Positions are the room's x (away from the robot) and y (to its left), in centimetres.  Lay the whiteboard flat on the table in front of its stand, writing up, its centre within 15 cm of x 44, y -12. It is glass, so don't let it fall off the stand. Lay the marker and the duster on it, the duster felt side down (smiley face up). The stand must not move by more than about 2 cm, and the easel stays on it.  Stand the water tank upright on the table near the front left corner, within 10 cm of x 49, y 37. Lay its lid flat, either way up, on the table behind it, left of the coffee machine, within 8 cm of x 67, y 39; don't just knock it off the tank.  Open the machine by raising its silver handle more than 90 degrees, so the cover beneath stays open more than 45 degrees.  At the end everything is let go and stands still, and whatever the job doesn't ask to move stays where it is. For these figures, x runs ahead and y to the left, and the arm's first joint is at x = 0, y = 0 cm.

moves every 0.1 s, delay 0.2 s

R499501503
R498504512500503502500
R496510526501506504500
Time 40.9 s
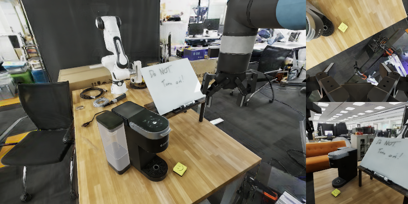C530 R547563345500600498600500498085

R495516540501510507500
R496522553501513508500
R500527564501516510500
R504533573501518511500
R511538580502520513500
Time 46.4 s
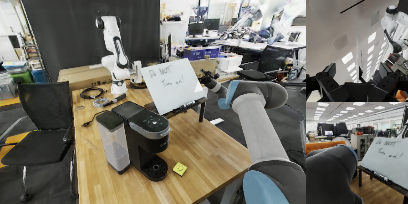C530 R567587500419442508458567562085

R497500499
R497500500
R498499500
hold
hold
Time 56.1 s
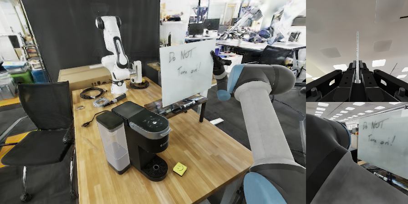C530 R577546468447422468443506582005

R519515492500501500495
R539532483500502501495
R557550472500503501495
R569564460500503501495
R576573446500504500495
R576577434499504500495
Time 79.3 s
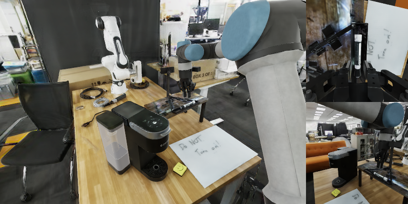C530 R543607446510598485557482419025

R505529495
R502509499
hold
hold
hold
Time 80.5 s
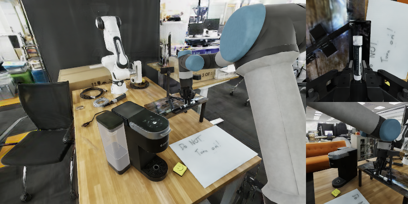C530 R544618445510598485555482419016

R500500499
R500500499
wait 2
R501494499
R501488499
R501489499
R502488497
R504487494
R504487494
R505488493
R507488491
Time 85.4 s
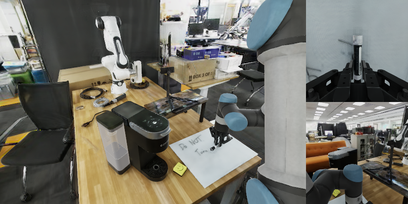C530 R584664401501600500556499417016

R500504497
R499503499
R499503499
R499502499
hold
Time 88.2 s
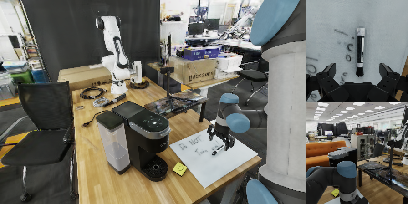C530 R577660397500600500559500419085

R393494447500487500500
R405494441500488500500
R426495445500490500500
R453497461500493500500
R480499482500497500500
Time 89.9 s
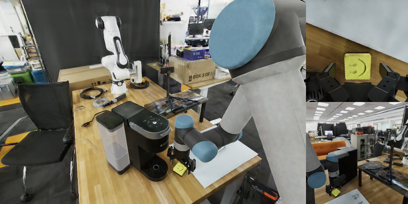C530 R523669369500600500576500435085

R500501500500500500460
R500501500500500500460
R500501500500500500460
R500501500500500499460
R500501500500500499460
R500501500500500500460
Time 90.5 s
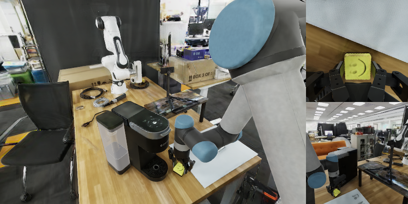C530 R523669369500600500576500435049

R500500500500500500460
R500500500500500500460
hold
hold
hold
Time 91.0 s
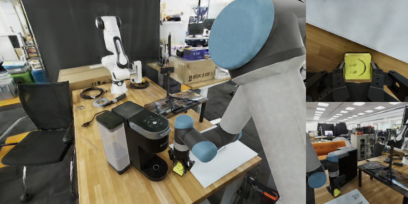C530 R523669369500600500576500435044

hold
R500494500
R500488500
R500489500
R500488500
R500486500
R500487500
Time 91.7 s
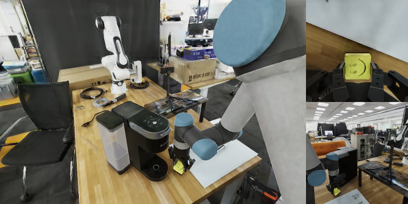C530 R523666369500600500576500435044

R500494500
hold
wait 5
R517502509
R557508525
R593513534
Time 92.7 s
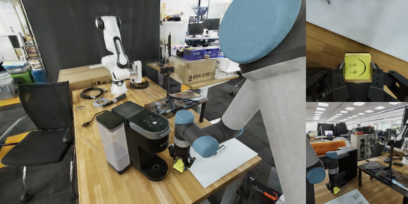C530 R524663369500600500576500435044

R587513526
R546507511
R512503502
hold
hold
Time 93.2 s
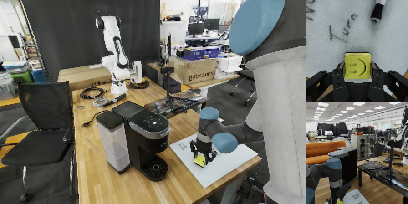C530 R552667379500600500576500435044

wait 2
R500500500499500500540
R500499501499500500540
R500493501500500500540
R500488501501500500533
R500483501501500500521
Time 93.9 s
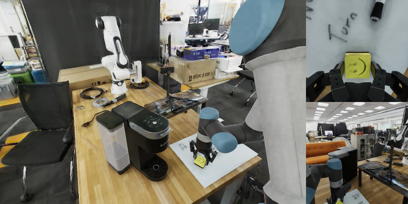C530 R552667378500600499576499435058

R500483500500500500509
R500487500
R500494500
hold
hold
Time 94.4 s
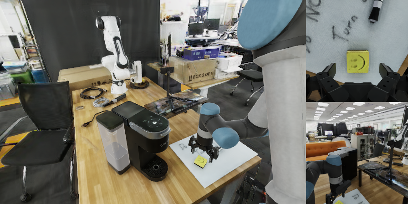C530 R552661378500600500576500435085

hold
R492488512502496500500
R467457539508485499500
R433410565516472499500
R445426549513477499500
R430399542514474499500
R417372529516470499500
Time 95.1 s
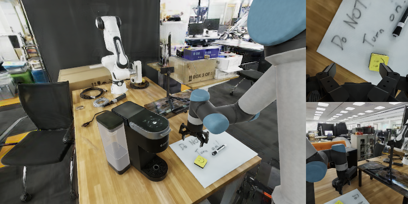C530 R535638396499599514590507457085

R427386523515475500500
R444402503512480500500
R462428497508486500500
R468440497507488500500
R492485498502497500500
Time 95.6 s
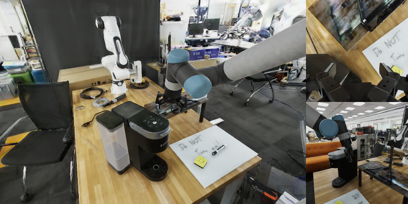C530 R506592403492595531599511493085

hold
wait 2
R497499501
R490497504499497499500
R478496508498493498500
R466495511497489497500
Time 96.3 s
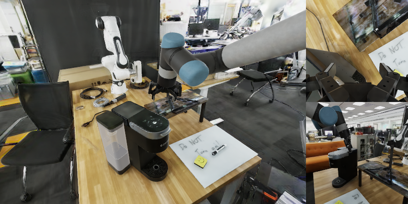C530 R504588402491594533599511496085

R456494513496487496500
R448494513495484495500
R440495511494482494500
R435497507493480494500
R431498503493479494500
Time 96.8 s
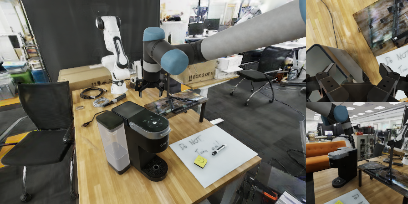C530 R483584408491597525598504518085

R431500498493479494500
R431502492493478494500
R434504487493479494500
R438506483493479495500
R444508479493481495500
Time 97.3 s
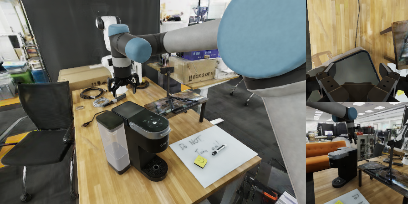C530 R452583407495599511587499549085

R451509477494482496500
R459509477495485496500
R467509480496487497500
R476508484496490498500
R486506489498494499500
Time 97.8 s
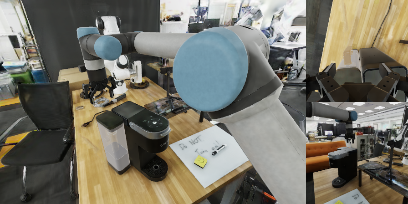C530 R430585397499600502571499571085

R494504495
R498503498
R499503500
R499503500
R500503500
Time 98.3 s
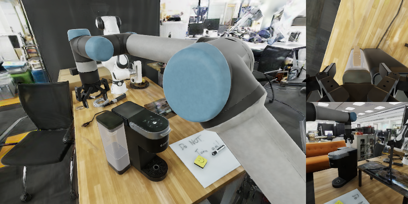C530 R427586394500600501567500574085

R500502500
hold
hold
hold
R499516500
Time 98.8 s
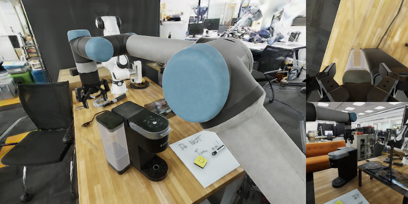C530 R427587394500600500567500574085

R498549500
R500579498
R502573497
R502539497
R501511499
R500502499
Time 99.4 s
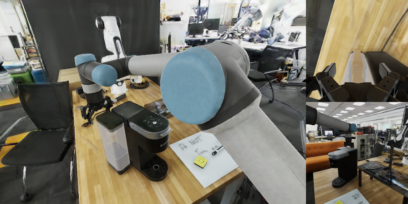C530 R427610394500600500567500574085

hold
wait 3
R500501500499500500460
R501501500499500500460
R501500500500500500460
R501500501500500500460
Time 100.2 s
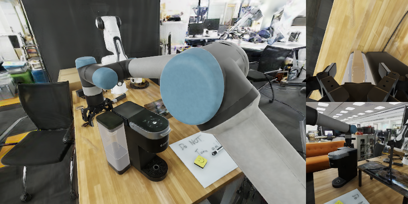C530 R427611394500600500567500574076

R500498501500500500460
R500497501500500500460
R500499501500500500472
R500499500500500500479
R500499500500500500479
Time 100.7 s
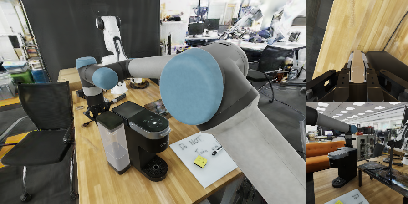C530 R427612394500600500567500574021

R500499500500500500479
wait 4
R500494500
R500488500
R500483501
R499480501
R499483501
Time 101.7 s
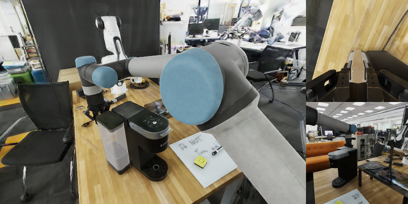C530 R427610393501600499567500574021

R499482502
R498479502
R498481502
R498480501
R499479501
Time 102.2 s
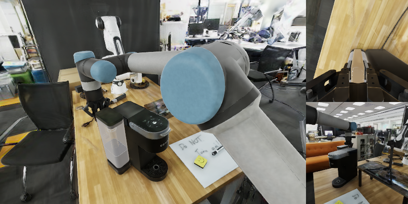C530 R427605393501600498567500574021

R499481501
R499482500
R499481498
R499482498
R499482497
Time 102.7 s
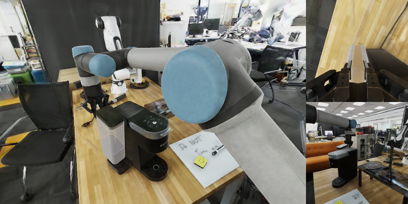C530 R427599393501600499567500574021

R500481496
R499482496
R499482495
R499482493
R499483494
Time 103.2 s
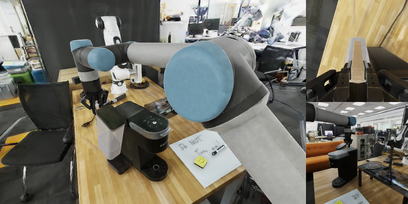C530 R428595392501600499567500574021

R499484494
R499483493
R500485494
R499490497
R499493499
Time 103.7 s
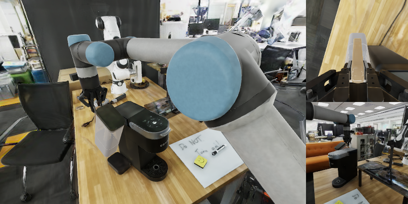C530 R428590389501600499567500574021

R499494499
R499495499
R499495499
R499496499
R499497500
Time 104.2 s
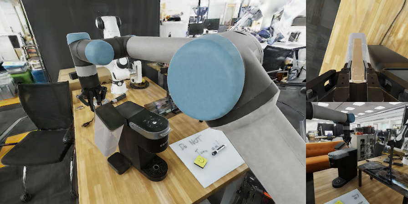C530 R428589389501600499567500574021

hold
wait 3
R500500497
R501501488500498500490
R504502475500496500490
R507504462500494500490
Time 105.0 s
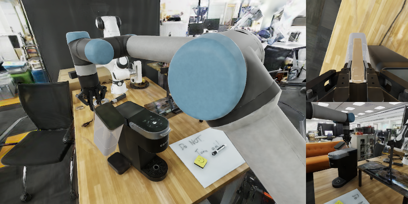C530 R428588388500600499567500574021

R512506451500492500490
R517508441500491500490
R523510433500490500490
R529513428500490500490
R536516426500489500490
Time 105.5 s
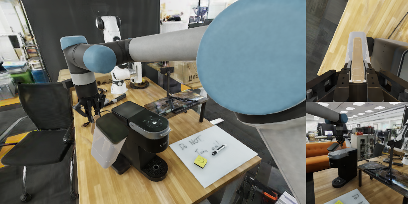C530 R434591365500600500557500582021

R541518427500489500490
R544520429500490500490
R545521434500491500490
R544520442500492500490
R539517452500492500490
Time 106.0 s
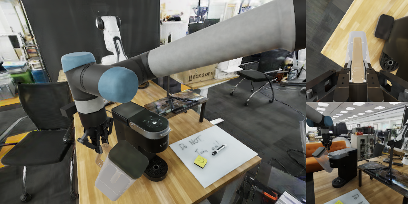C530 R450598335500600500544500590021

R531514464500494500490
R520510478500496500490
R509505491
R503502498
hold
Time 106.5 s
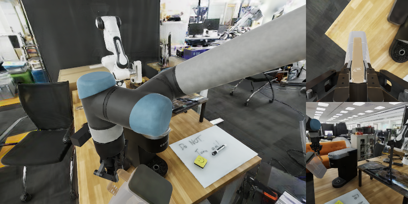C530 R465604317500600500536500593021

R501502500
R500502500
R500502500
R501502500
R501502500
R500502500
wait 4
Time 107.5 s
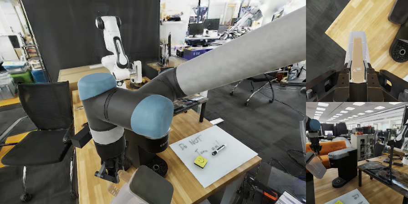C530 R465605317500600500535500594021

R495504502
R491507504
R492506503
R491504503
R488504504
R489504504
R489503504
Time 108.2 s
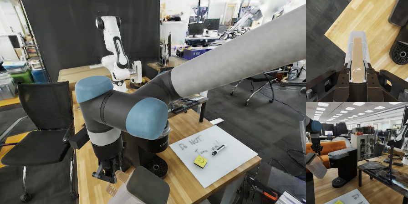C530 R462607318500600500535500594021

R488503504
R488503504
R489503503
R488504504
R489504503
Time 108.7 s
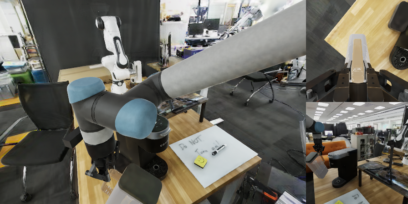C530 R457608320500600500535500594021

R489504503
R489504504
R490504504
R490504503
R488505503
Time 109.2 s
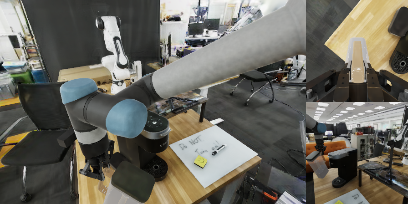C530 R451609323500600500535500594021

R489505503
R489505503
R489505504
R490505503
R490505503
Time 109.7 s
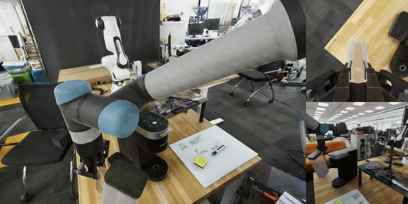C530 R446611324500600500535500594021

R488506503
R490505503
R491505503
R491505503
R489506504
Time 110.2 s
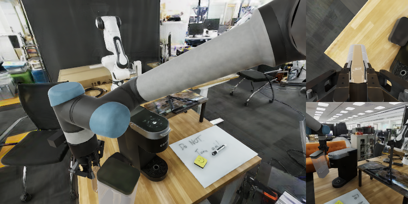C530 R442613326500600500535500594021

R491506503
R491506502
R492505502
R493505502
R496503501
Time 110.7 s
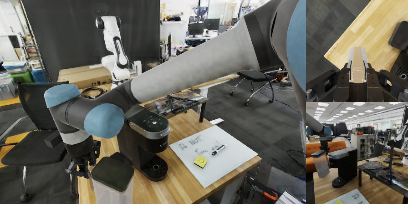C530 R437615328500600500535500594021

R496504501
R496504501
R495504501
R495504501
R495504500
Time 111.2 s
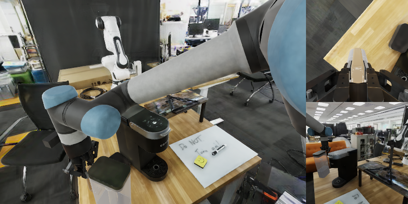C530 R435616329500600500535500594021

R496504500
R497503500
R498503500
R498503500
R498503500
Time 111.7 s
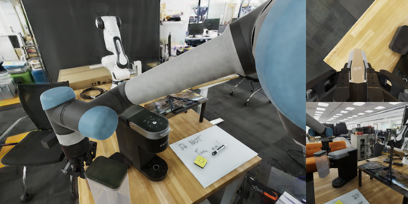C530 R433617329500600500535500594021

R498503500
R498503500
R498503500
R497503500
R497503500
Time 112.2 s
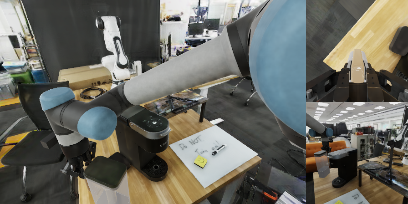C530 R432618330500600500535500594021

R498503500
R498502500
R498502500
R497503500
R498503500
